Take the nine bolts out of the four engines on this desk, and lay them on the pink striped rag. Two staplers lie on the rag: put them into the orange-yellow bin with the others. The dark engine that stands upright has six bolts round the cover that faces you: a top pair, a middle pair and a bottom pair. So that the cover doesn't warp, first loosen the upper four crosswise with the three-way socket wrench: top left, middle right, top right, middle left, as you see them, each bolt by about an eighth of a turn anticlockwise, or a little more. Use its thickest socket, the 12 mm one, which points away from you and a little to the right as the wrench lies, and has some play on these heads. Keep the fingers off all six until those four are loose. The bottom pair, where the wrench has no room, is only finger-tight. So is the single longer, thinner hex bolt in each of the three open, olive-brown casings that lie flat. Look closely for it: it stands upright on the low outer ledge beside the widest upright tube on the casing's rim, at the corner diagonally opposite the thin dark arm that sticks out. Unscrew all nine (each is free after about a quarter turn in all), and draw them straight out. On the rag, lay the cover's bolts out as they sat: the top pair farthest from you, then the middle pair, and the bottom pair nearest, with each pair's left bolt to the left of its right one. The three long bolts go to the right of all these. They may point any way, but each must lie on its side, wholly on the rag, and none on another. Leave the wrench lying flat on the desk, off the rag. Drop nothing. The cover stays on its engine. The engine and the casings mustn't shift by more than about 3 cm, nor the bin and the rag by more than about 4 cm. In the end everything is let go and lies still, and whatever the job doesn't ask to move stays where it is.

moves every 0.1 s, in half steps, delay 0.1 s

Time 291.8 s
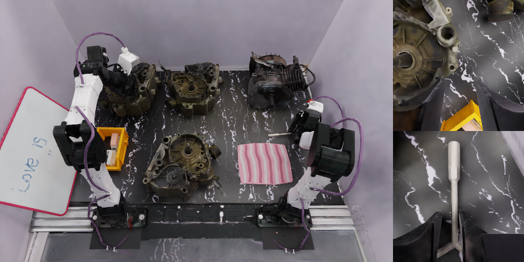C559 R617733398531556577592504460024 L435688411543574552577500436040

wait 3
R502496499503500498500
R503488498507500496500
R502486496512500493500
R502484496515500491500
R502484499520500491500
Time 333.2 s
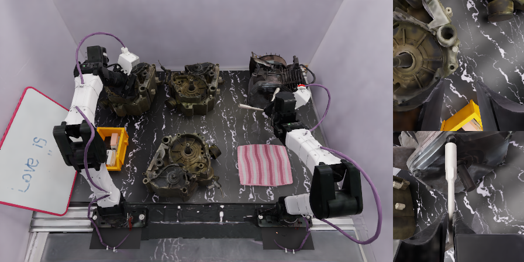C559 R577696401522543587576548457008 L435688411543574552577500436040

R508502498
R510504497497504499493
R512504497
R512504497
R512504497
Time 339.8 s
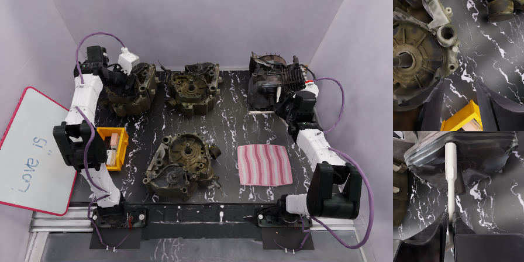C559 R584697400504545589587542475008 L435688411543574552577500436040

R497496502492500482493
R494496501492500482493
R494496501491500480493
R495496503489500481493
R495496503489500481493
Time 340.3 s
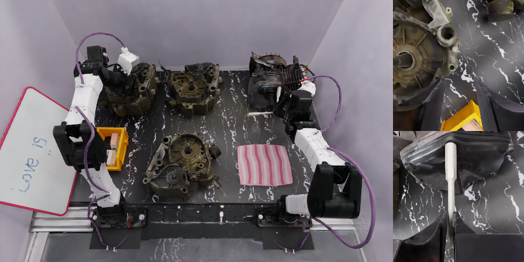C559 R583697400509546588591533474008 L435688411543574552577500436040

R495496503489500481493
R495496503489500481493
R495496503488500479493
R495496503490500478493
R495496503490500478493
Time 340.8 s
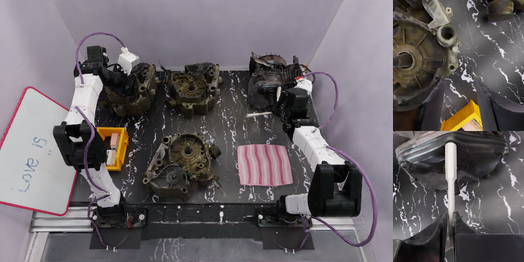C559 R583696400513548587594523473008 L435688411543574552577500436040

R495498503490500478493
R495496503490500478493
R495496503490500478493
R497496502490500478493
R497496502490500478493
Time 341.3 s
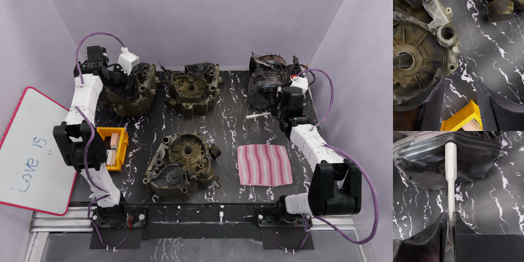C559 R583697400518549585595512473008 L435688411543574552577500436040

R497496502488500477493
R495496503488500477493
R497496502488502477493
R497496502488502477493
R497496502488502477493
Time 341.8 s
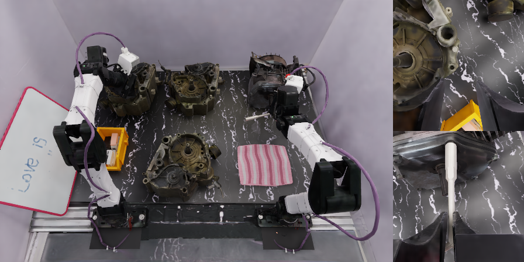C559 R583697400524549584596501472008 L435688411543574552577500436040

R497496502487500475493
R497496502487500475493
R497496502487500475493
R495496503486500473493
R495498503487500470493
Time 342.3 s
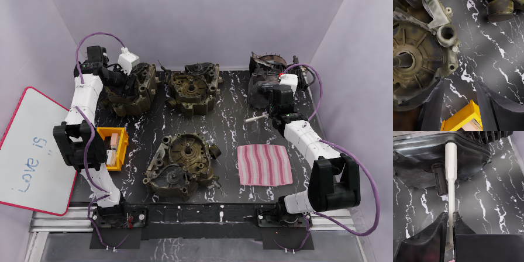C559 R583697400530549582595488472008 L435688411543574552577500436040

R495498503486500469493
R495498503485500467493
R497498502485500467493
R497496502485500467493
R495498503485500467493
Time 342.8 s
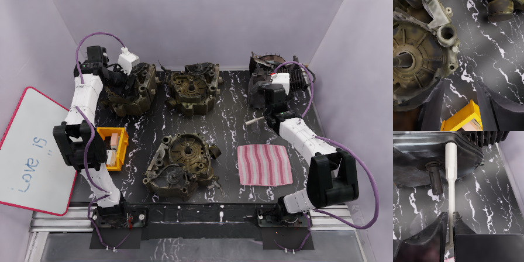C559 R583697401538547580592471473008 L435688411543574552577500436040

R494496501485500467493
R494496501486500469493
R494496501487500470493
R494496501487498475493
R497498502488500477493
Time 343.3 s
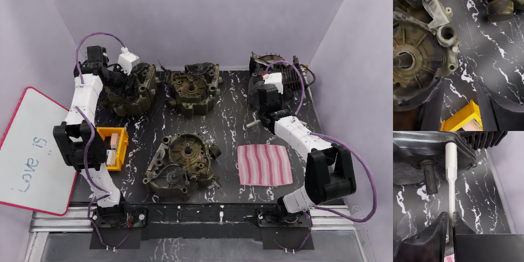C559 R583697400545544578587457475008 L435688411543574552577500436040

R495498503491500480493
R494498501490500483493
R494498501492498486493
R494496501492496491493
R497498499494492494493
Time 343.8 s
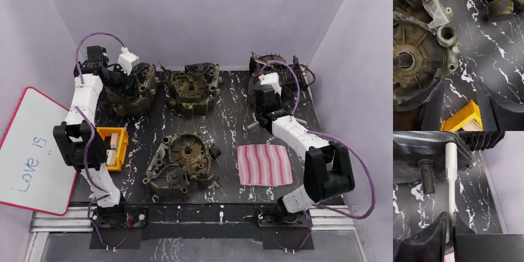C559 R583697400547543577584451476008 L435688411543574552577500436040

R499498498495490499493
R502498499496486500493
R505498497498484504493
R505500497500482507493
R504500495500482507493
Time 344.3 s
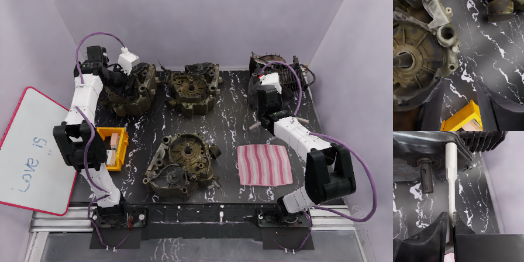C559 R585697400543544579585452481008 L435688411543574552577500436040

R504500495499484510493
R504500495498484513493
R501500495499486514493
R501500495500488516493
R498500492498490513493
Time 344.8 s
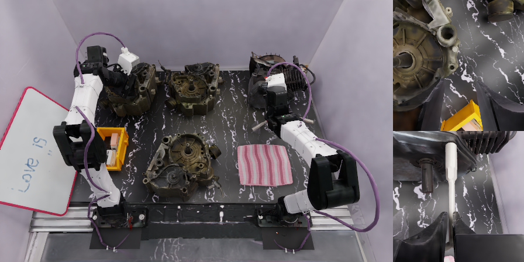C559 R586696400533546583590459486008 L435688411543574552577500436040

R497500490499492510493
R495500487498494508493
R495502484498496508493
R493502481498496508493
R492502479497496506493
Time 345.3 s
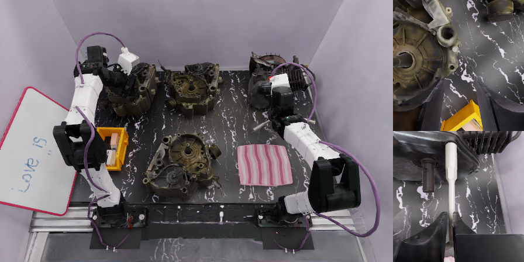C559 R587696400529546584592463488008 L435688411543574552577500436040

R487498478496498505493
R481496476
R481496479
R474500480495496503493
R467506480492494502493
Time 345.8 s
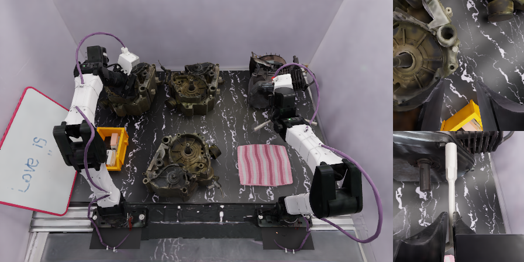C559 R588694398531544584592464484008 L435688411543574552577500436040

R463508480490492503493
R459508478490492503493
R462506478490492503493
R466506483490492503493
R472508484489492502493
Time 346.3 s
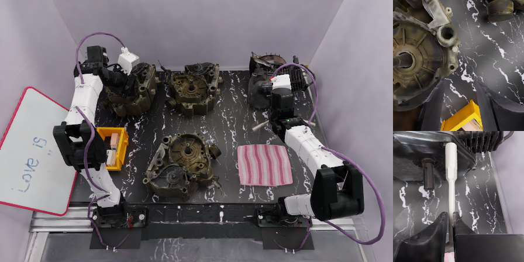C559 R585693397531544584592465485008 L435688411543574552577500436040

R476510486489492502493
R476508486489492502493
R475506489490492503493
R475506489492492502493
R477504493492492502493
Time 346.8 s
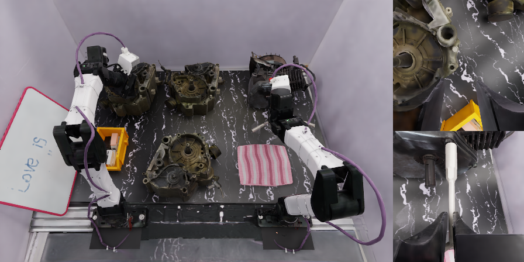C559 R584694395530546583592464486008 L435688411543574552577500436040

R484498496497494502493
R490494499
R492492502
R493492504
R494494506
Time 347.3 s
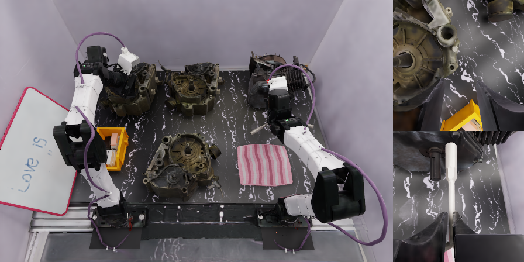C559 R583694394529548583593464489008 L435688411543574552577500436040

R498498504
hold
hold
hold
hold
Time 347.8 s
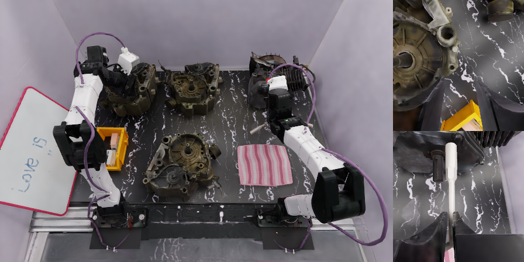C559 R582694395528548583593465489008 L435688411543574552577500436040

R498500489
R497500479
R477510458504506511493
R462524439505512520493
R468542438500514519493
R467560436498522524493
R468570438498528529493
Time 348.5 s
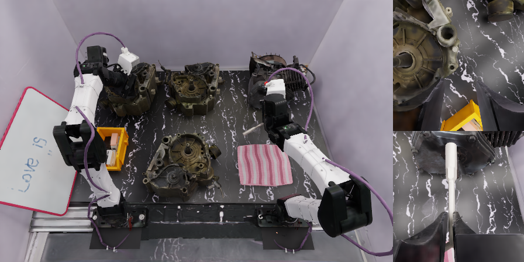C559 R573691389522544587596477487008 L435688411543574552577500436040

R478566448497526523493
R473564458499528526493
R475560470504534530493
R466568483505536536493
R456580493505536539493
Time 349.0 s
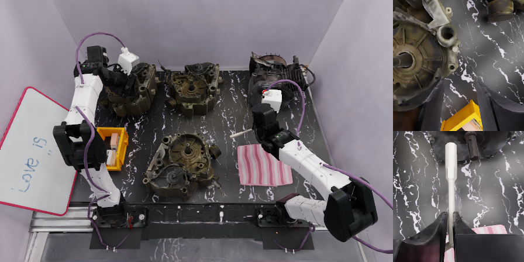C559 R562696383521545587597498477008 L435688411543574552577500436040

R461584516506538541493
R462578534508540542493
R467564547511536538493
R476548554513532534493
R480528556515528529493
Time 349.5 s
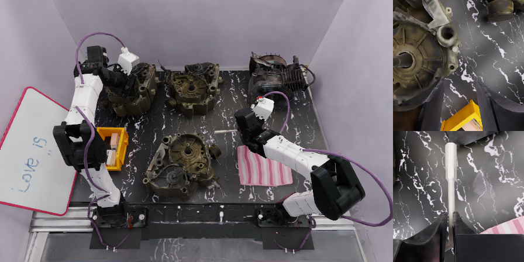C559 R553710388524550583590520462008 L435688411543574552577500436040

R486508550516524523493
R495504547515520517493
R507506540511518510493
R513510534506516506493
R517514529504514502493
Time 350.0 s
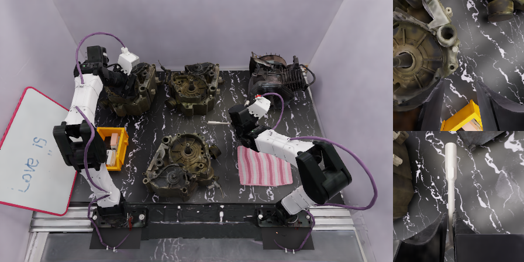C559 R548710395523547585584534458008 L435688411543574552577500436040

R519512521503512501493
R520512518502510499493
R521512520501510497493
R519512521501508497493
R518514519501508497493
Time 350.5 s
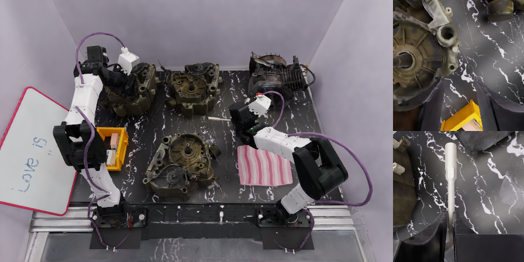C559 R549710399525546585582536457008 L435688411543574552577500436040

R519516517498506497493
R516516511498506497493
R515516510497504495493
R512516505497504495493
R512516505497504495493
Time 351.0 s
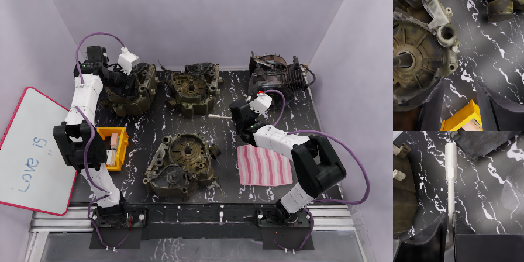C559 R549710400525546585582537456008 L435688411543574552577500436040

R512516505497504495493
R512518505497504495493
R513516502497504495493
R512510500
R509502499
R506500499
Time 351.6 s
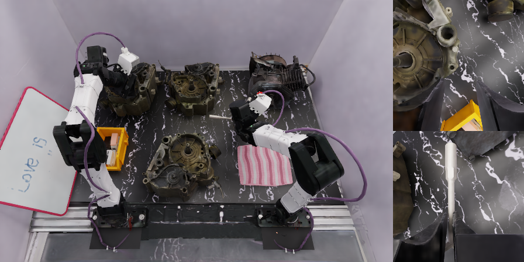C559 R550712401527547584582535455008 L435688411543574552577500436040

R504500500
R504500500
R503500498
hold
hold
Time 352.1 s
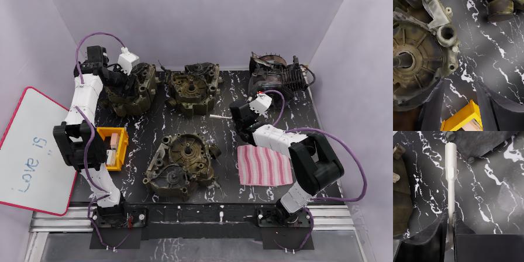C559 R551712401528546584582535454008 L435688411543574552577500436040

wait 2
R500502500
hold
R501502502
R502502503
R501502506
R501502509
R499500510
R497498511
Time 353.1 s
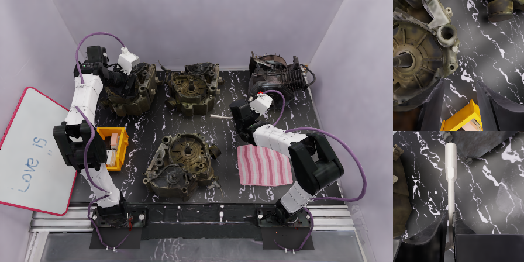C559 R552713401529546584582534453008 L435688411543574552577500436040

R495494512
R495492512
R495492512
R496494509
R493494509
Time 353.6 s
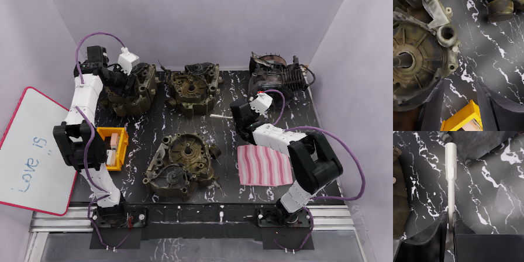C559 R552712402529546584582533453008 L435688411543574552577500436040

R492494507
R492494507
R492496507
R493498504
R495500503
R496502500
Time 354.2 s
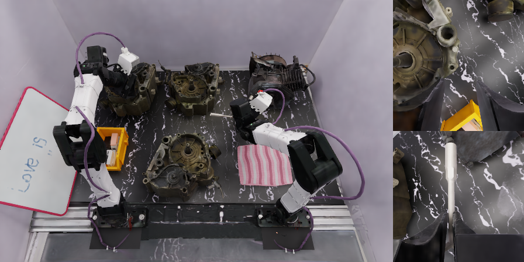C559 R552712403529546584582534453008 L435688411543574552577500436040

hold
hold
hold
hold
hold
